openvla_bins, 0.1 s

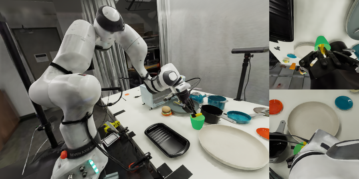R 362 152 652, 49 87 -3, 62 -32 71, 20. Camera 504, -16 -93 -32

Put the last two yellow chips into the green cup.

128 130 128 128 128 128 10
